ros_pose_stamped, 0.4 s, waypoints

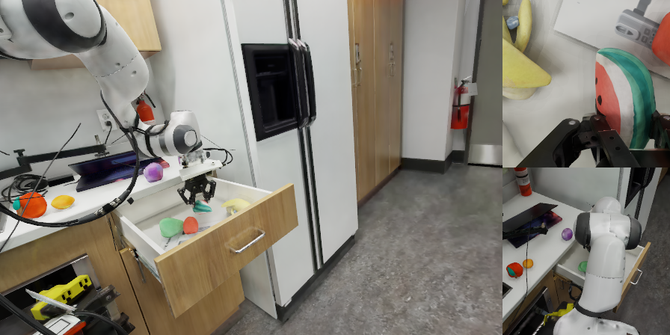R 567 319 86, -3 1 -100, -96 28 3, 39. Camera 185 -437 458, 62 73 -29, 72 -68 -15
pose: {position: {x: 0.5667, y: 0.3187, z: 0.0864}, orientation: {x: 0.598, y: -0.801, z: -0.014, w: 0.009}}
gripper: {position: 0.0387}

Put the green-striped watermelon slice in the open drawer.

pose: {position: {x: 0.5840, y: 0.3313, z: 0.0641}, orientation: {x: 0.606, y: -0.795, z: -0.001, w: -0.001}}
gripper: {position: 0.0784}
